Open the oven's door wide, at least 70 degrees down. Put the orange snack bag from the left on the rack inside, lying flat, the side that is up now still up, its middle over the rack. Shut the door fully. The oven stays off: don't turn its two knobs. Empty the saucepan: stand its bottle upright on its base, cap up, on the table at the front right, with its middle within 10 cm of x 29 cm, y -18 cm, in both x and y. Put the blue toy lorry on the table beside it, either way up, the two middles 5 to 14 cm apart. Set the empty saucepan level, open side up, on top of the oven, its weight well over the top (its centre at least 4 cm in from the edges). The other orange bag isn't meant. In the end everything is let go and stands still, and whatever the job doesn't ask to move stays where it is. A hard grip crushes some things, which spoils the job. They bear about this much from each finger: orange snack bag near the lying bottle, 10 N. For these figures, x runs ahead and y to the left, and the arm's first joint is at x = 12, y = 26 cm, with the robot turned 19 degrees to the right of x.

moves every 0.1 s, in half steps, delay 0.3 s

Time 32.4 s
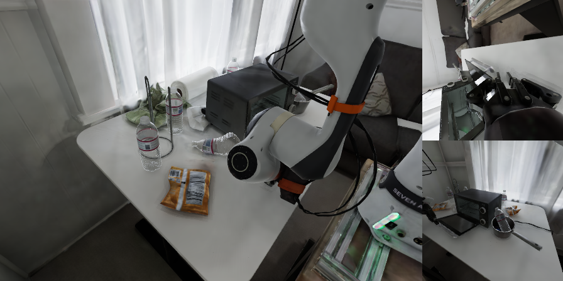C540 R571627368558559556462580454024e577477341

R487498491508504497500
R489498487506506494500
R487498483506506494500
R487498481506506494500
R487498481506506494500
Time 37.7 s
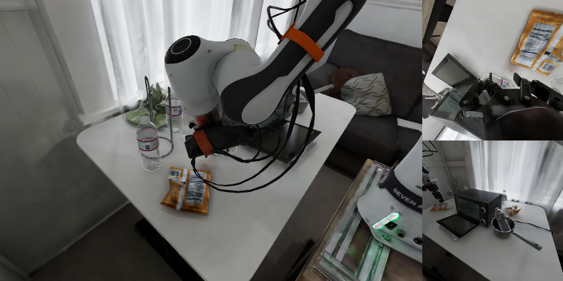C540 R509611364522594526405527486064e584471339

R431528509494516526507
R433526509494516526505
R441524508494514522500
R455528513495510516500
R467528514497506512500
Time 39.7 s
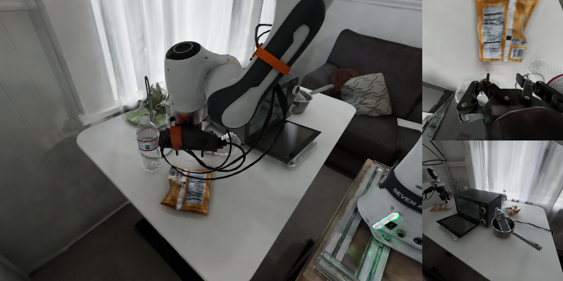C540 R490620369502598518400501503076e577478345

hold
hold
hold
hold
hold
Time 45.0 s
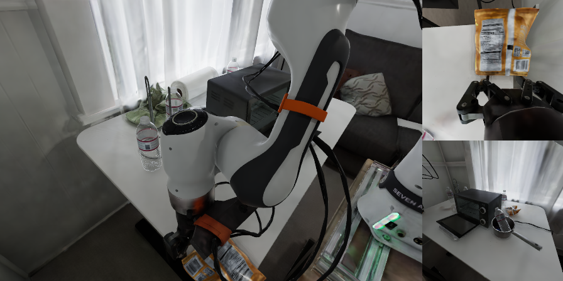C540 R500633302508599490430498429076e569485343

R517502481500484496500
R515502487500486496500
R513504493502490496500
R512504497502492496500
R512504497502492496500
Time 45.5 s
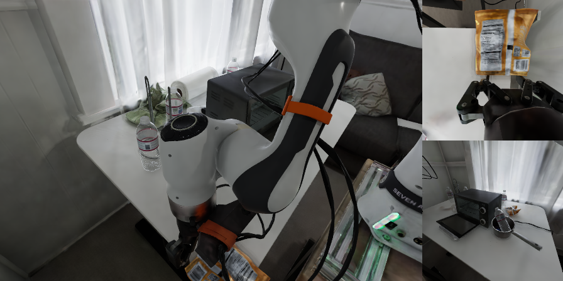C540 R501633299509599490435498424076e568485342

R512504497502494496500
R510504497500494496500
R508502499
R504502500
hold
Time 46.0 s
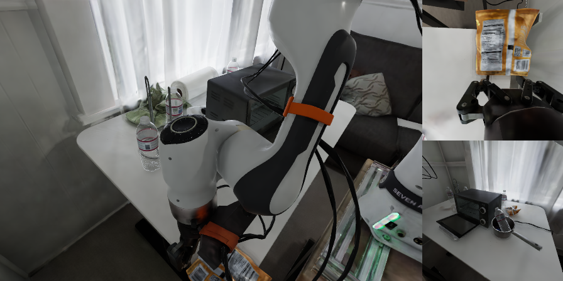C540 R502633298510599491437500422076e568485342

hold
hold
R489488513
R480476525
R489444545500502500486
R498414562502502500486
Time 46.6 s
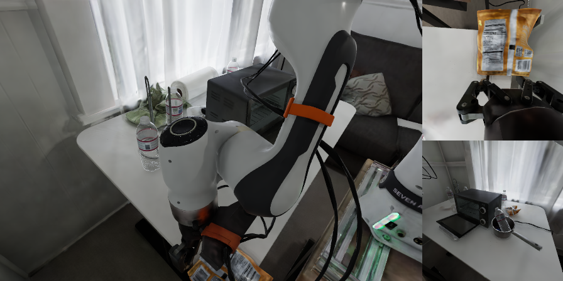C540 R503634298511599491438500421076e569484342

R520398560514492497482
R541394549526484496492
R555416520536476495494
R558438498542474495500
R553458488548470495500
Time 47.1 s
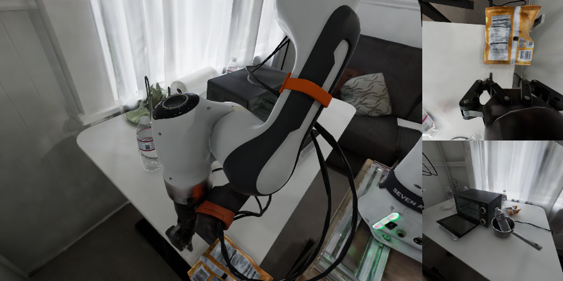C540 R502624307513599495441504420055e573480341

R547472485550472496500
R539478487552474498500
R533480490550474498500
R525478492550474500500
R519478489550474500500
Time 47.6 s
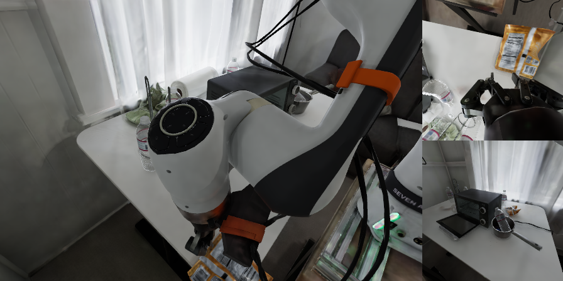C540 R512617303518595524459529414056e578474330

R515482487548474501500
R513486481548474499500
R514492479546474499500
R512494477546472499500
R510498473546472499500
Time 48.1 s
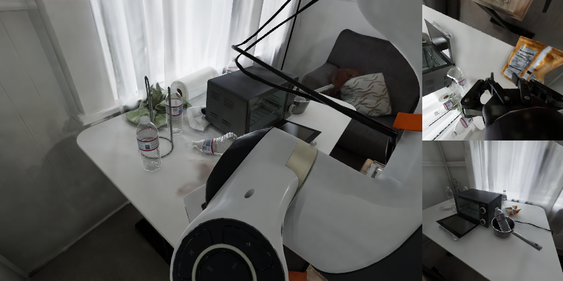C540 R520613301515583554478556421056e576475320

R508498469546474499500
R505500460546474501500
R501502454548476501500
R496506442548478501500
R491510431550480504500
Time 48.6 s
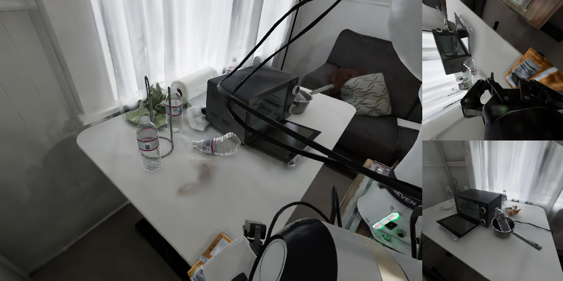C540 R527610296506562578495578438056e572481308

R482518416550484506500
R477522404548486507500
R474524420537492509500
R470528416535496509500
R464526415533498508500
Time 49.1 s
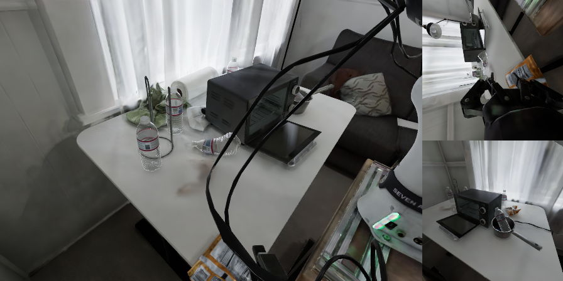C540 R529609285495535593505594465056e567495291

R462524413533498508500
R463534407533498508500
R465542403536498507500
R470542420530498506500
R476556442520500505500
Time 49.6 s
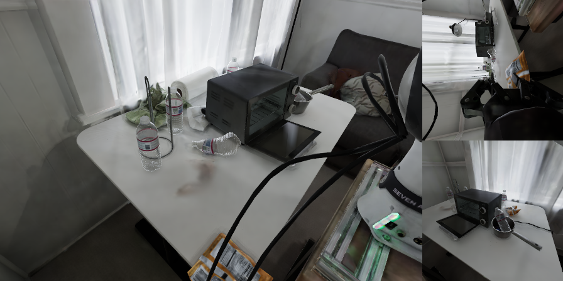C540 R526611270490514599503599487056e567515273

R480564467512502505500
R479562482506502504500
R479546490504502504500
R478538492
R482532493
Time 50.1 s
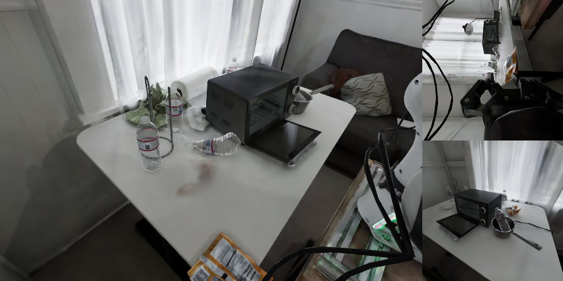C540 R525618261488501599502600499056e572535262

R484528493
R484526493
R484526493
R484526495
R484526495
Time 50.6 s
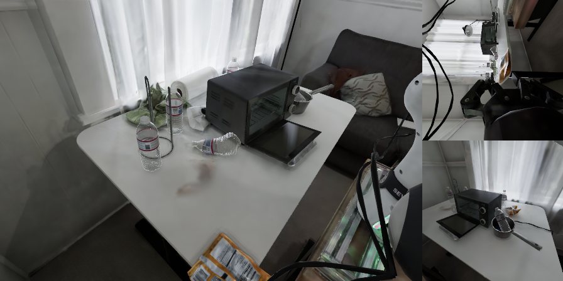C540 R524625260490500599502600500056e574544260

R486520497
R486514497
R484508497
R484506497
R484504497
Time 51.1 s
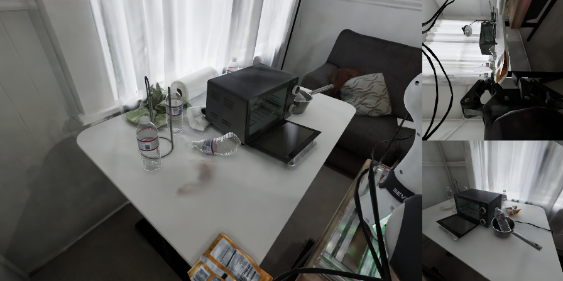C540 R525628260490500600502600500056e575548260

R488504499
R494504500
hold
hold
hold
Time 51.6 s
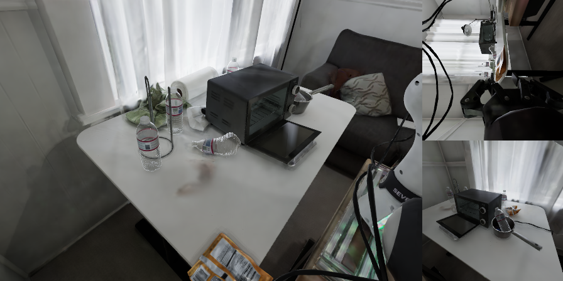C540 R523629260489500599501600501056e575550260

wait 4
R497498520498502500500
R495498538
R494498552
R496498562
R495498564
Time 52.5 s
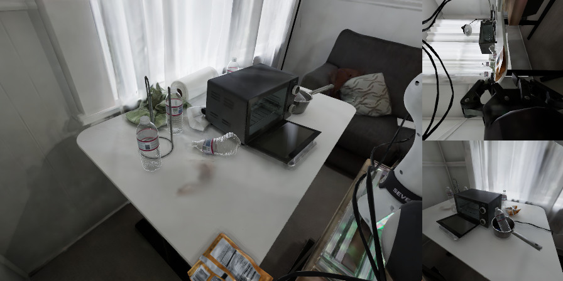C540 R522629260489499599500600501056e575550261

R497498564494500502500
R500496558494500504500
R502496554494500504500
R505496546494500504500
R508498535492498503500
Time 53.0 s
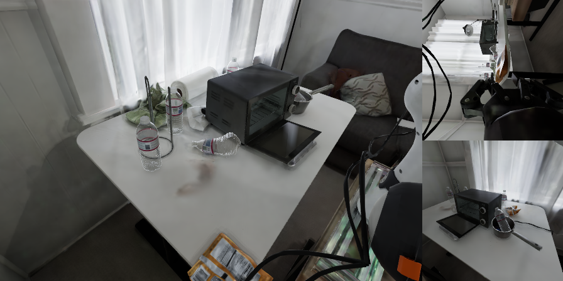C540 R520629269491497600502600503056e571547263

R510498531492498503500
R510498529492500503500
R508498531492500503500
R508500533492500503500
R508502535492500503500
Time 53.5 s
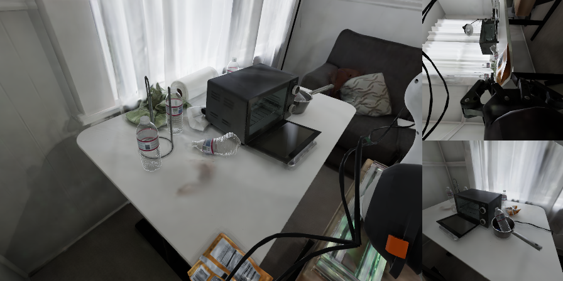C540 R520629274490496599502600504056e568543266

R508502529492500503500
R508500523492500503500
R509500517492500503500
R509500515492500503500
R509500513492500503500
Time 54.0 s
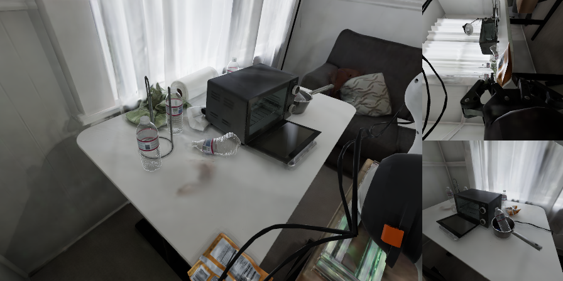C540 R519629277490496599502600504056e567540267

R509502513492500503500
R511500513494502502500
R513500513
R517504511
R516506505
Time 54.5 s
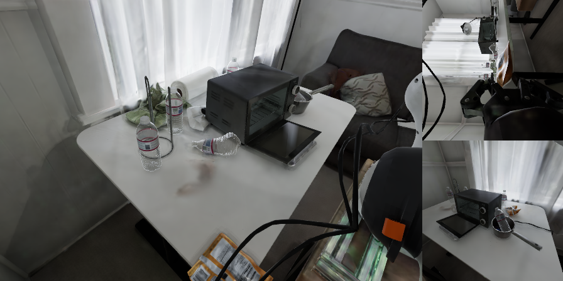C540 R519628277489499599500600501056e566538267

R512506501
R506504496
R502502496
hold
hold
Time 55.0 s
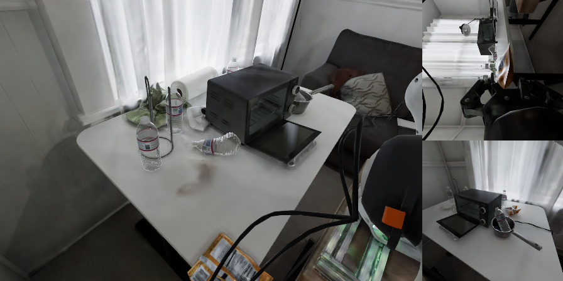C540 R521629279490500600501600500056e566536268

hold
hold
hold
hold
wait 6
R500502500502500500484
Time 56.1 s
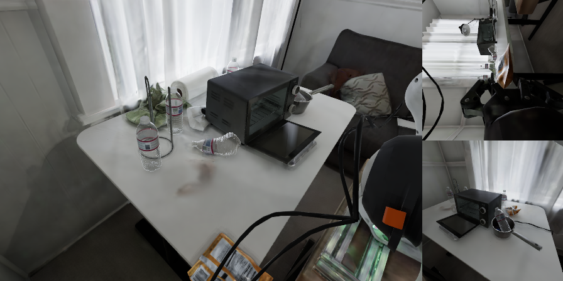C540 R521629279490500600500600500056e566536268

R500502500502500500484
R500502500502500500487
hold
hold
hold
hold
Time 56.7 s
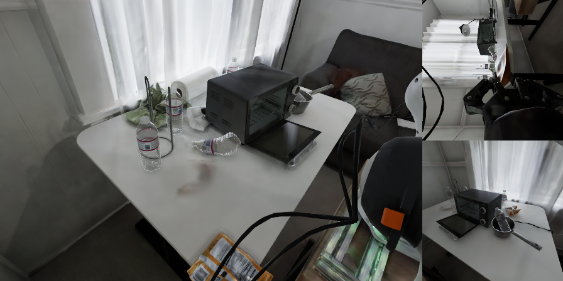C540 R521629279491500600500600500040e566537268

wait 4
R498482500
R498466500
R500452500
R500440502
R505422512
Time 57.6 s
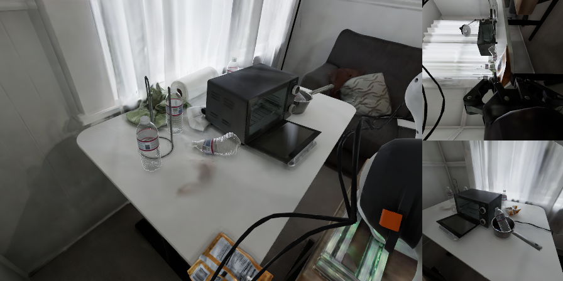C540 R521628279491499600500600501040e566536268

R512406525
R519394539
R522388550
R527388566496500496500
R533394577
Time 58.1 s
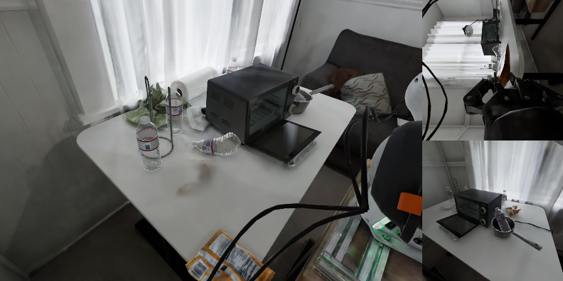C540 R520618279491498600499600502040e566528270

R540412591
R545430601494500500500
R545450597492500499500
R549468602492502501500
R551478606492502501500
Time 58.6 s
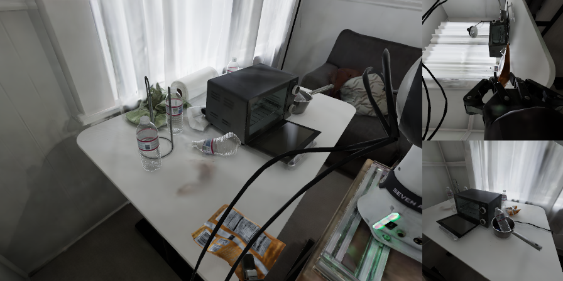C540 R523601288493496600501600504040e566511276

R552486608492504503500
R554488610492504503500
R554488612492504503500
R552488610492504503500
R552486610492506505500
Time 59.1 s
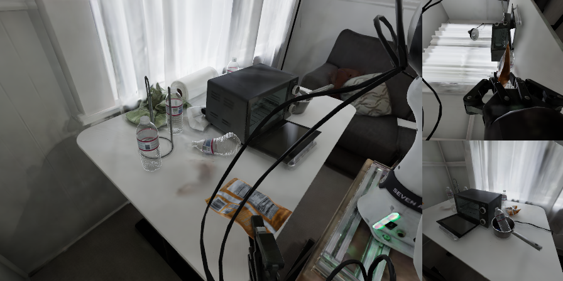C540 R529597304496496600502600504040e566500284

R554486610492506505500
R552486608492506505500
R554488608492504505500
R554488608492504505500
R550488608492504505500
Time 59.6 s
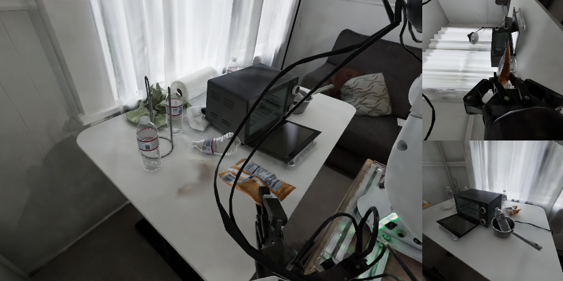C540 R536596321500496600502600504040e567493292

R548488608492504505500
R544488609492502505500
R542488609494500506500
R544490609494500504500
R546490608494500504500
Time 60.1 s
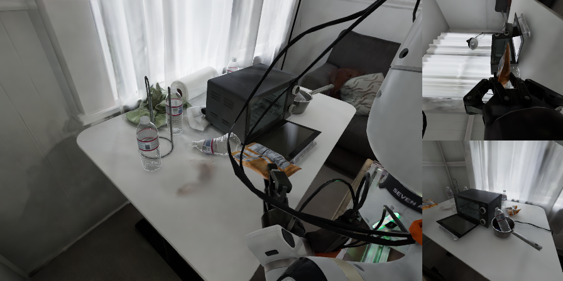C540 R544595338506497600502600503040e568487299

R545490605492502505500
R547492606492502505500
R549492606492502505500
R549492604492500505500
R555494600492500505500
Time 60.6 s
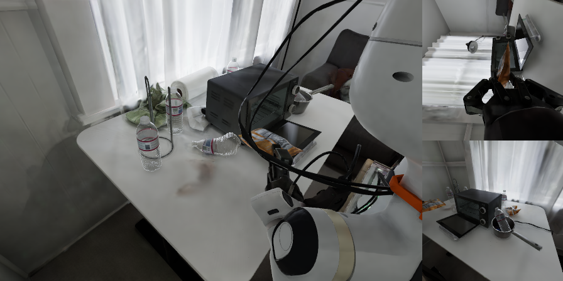C540 R550594355509496599502600504040e570483306

R559496598492500505500
R556498584492500505500
R562500583492500505500
R566502581492498505500
R556502564492498505500
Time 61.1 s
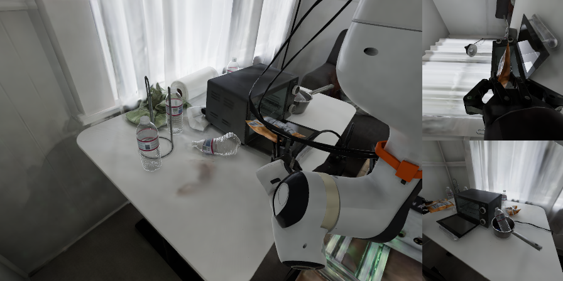C540 R558593372512496599502600504040e572479313

R562504565492498505500
R568506565492498505500
R558506554492498505500
R562506555492498503500
R559508548492498503500
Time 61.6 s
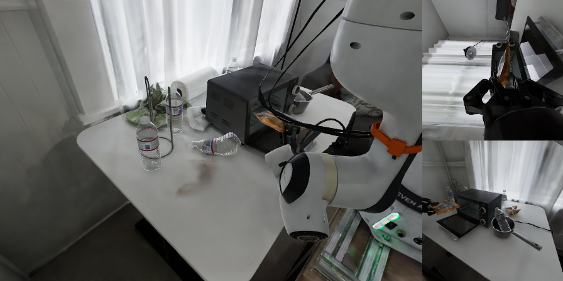C540 R566594384513496599502600504040e572478318

R557508546490498505500
R551508538490498505500
R546508533490498505500
R542506527492498505500
R538506523492498505500
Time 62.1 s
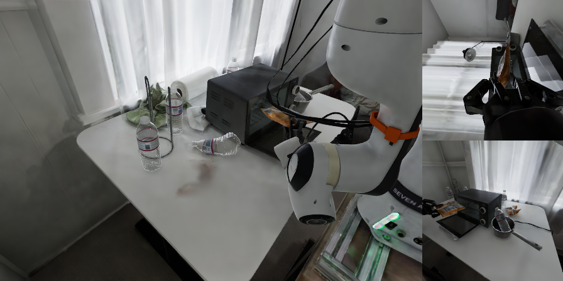C540 R573594393512496599502600504040e572478322

R537506521492500505500
R537506521490500505500
R535508521490500505500
R537508519492500505500
R535506517492500505500
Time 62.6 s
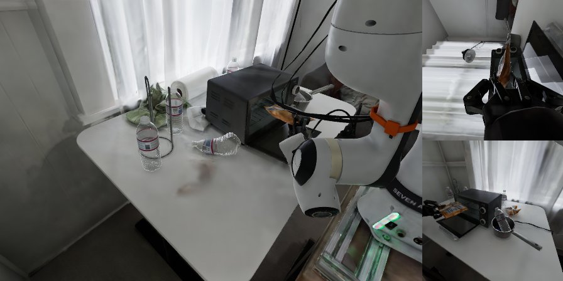C540 R577594396512496599502600504040e572478324

R529506510492500503500
R526508508492500503500
R522508506490498503500
R522508504490498503500
R522508504492500503500
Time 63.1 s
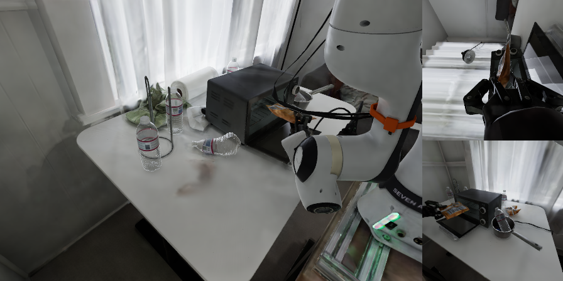C540 R579595398512496599502600504040e572478325

R524506504492500505500
R520504503492500505500
R514500503494500504500
R508496501
R500496500
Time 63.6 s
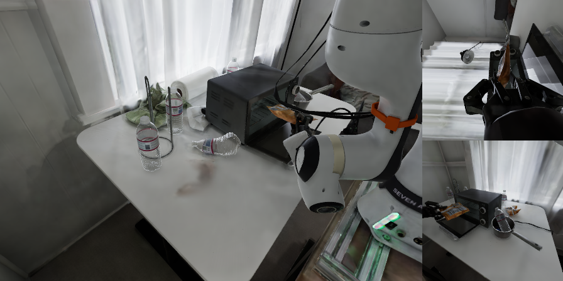C540 R581596399512498599501600502040e573477326

hold
R496500500
hold
hold
hold
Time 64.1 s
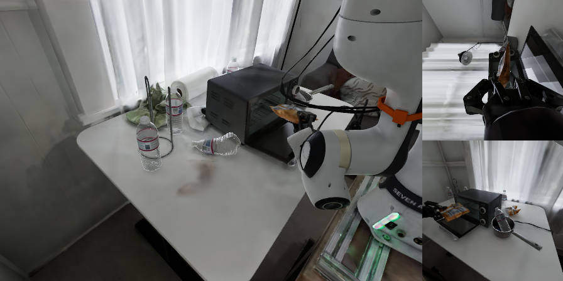C540 R582595399512501599499600500040e576475327

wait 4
R481504519500494498500
R465506540500488498500
R452510557498484498500
R449512569498482500500
R451516569496482500500
R455516563494482500500
R460518557492482499500
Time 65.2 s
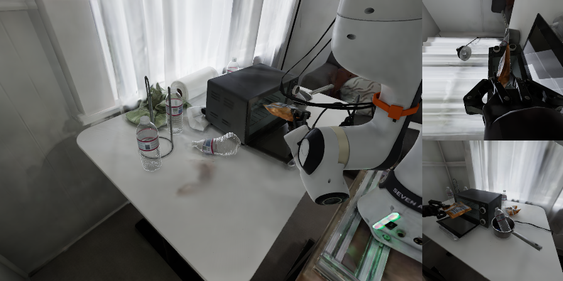C540 R575596405503501600500600499040e576475329

R460520553492482499500
R462520553492480499500
R464518550492482499500
R473516538494488500500
R482520527492492499500
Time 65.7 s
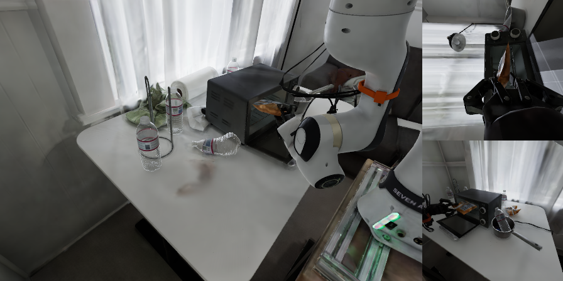C540 R567598415489505599501600495040e577475334

R485526519492494499500
R489522513494496500500
R493524512
R495526510496500500500
R495528510
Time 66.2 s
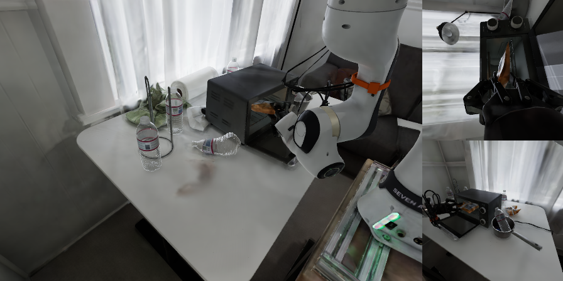C540 R564601420482510598502600491040e577475338

R495530508494500502500
R495530508494502502500
R495530508494502504500
R495526508494502504500
R496520506496500504500
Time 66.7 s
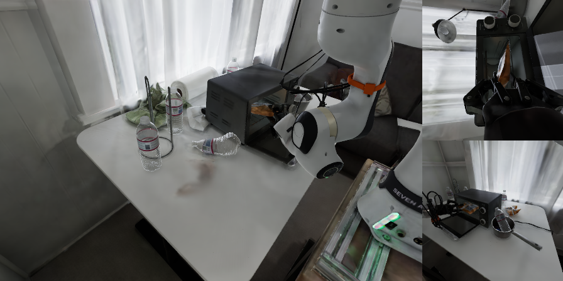C540 R563604421481512598504599489040e576477338

R496516506
R498512504
R498512504498502506500
R498510504498502506500
R498510504
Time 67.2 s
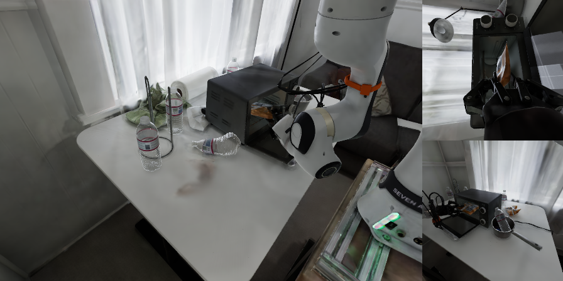C540 R563606421481513597505599487040e575478339

R498508502
R498506500
R498504498
hold
hold
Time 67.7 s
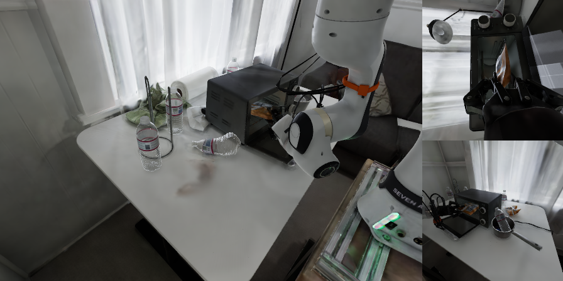C540 R563607422482514597503599486040e574479340

hold
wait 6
R502496500500500500518
R502496500500500500518
R502496500500500500516
R500496500500500500506
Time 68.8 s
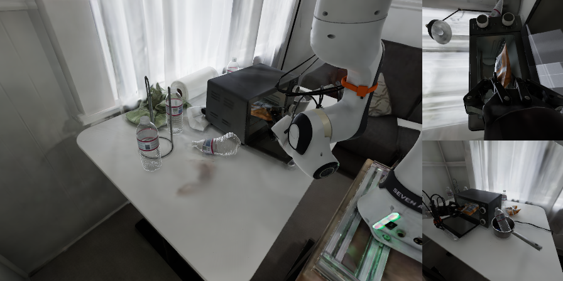C540 R563607422482514597503599486043e573479340

R500496500
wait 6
R515498481
R529496462
R548496451498506498500
R554490450498510500500
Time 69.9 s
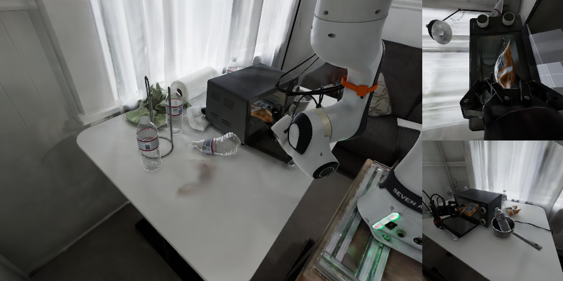C540 R563607422482514597502599486059e574479340

R547486459500510502500
R542484471498512502500
R537484481498514502500
R537486485498516502500
R533492486496516502500
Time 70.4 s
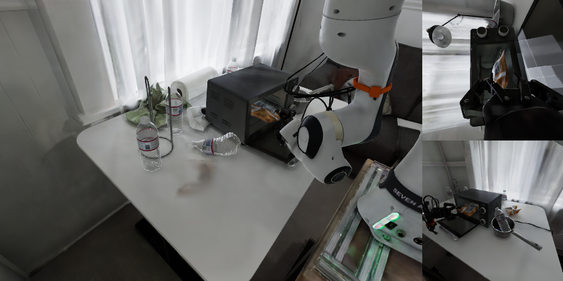C540 R571607415486517597504598483059e576476339

R529494488496514500500
R523496490496510500500
R521500491492510497474
R523504494488512497474
R526506496486512497477
